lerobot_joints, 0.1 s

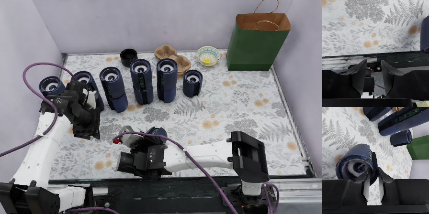R joints 81 104 78 -42 60 15, 198 33 154, 89 5 -45, 38 -62 69, 16. L joints -10 72 72 -75 3 -8, 208 253 187, 26 -10 -96, -6 -99 9, 34. Camera -178 11 952, 54 -1 -84, -6 -100 -3
{"right_j1.pos": 81.3, "right_j2.pos": 104.3, "right_j3.pos": 78.5, "right_j4.pos": -42.2, "right_j5.pos": 60.2, "right_j6.pos": 15.4, "right_grip.pos": 17, "left_j1.pos": -10.3, "left_j2.pos": 72.0, "left_j3.pos": 72.3, "left_j4.pos": -74.8, "left_j5.pos": 3.0, "left_j6.pos": -7.6, "left_grip.pos": 37}

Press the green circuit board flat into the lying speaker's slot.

{"right_j1.pos": 76.3, "right_j2.pos": 105.7, "right_j3.pos": 88.4, "right_j4.pos": -64.7, "right_j5.pos": 63.0, "right_j6.pos": 32.5, "right_grip.pos": 0, "left_j1.pos": -10.3, "left_j2.pos": 72.0, "left_j3.pos": 72.3, "left_j4.pos": -74.8, "left_j5.pos": 3.0, "left_j6.pos": -7.6, "left_grip.pos": 37}
